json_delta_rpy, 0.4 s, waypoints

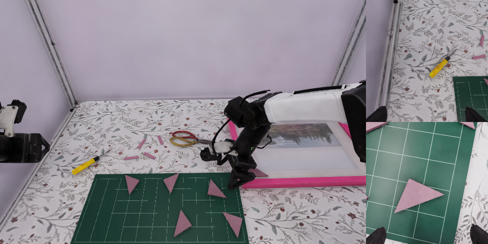R 294 -114 50, -13 43 -89, 98 18 -6, 91. L 279 397 206, 69 -5 -72, -6 -100 1, 84. Camera -161 -6 635, 77 2 -64, -2 -100 -5

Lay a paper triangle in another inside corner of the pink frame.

{"right": {"position": {"x": -14.0, "y": 26.1, "z": -11.7}, "rotation": {"roll": 12.1, "pitch": -3.3, "yaw": 18.1}, "grip": 0.98}, "left": {"position": {"x": 0.0, "y": 0.0, "z": 0.4}, "rotation": {"roll": -0.1, "pitch": 0.1, "yaw": -0.6}, "grip": 0.91}}
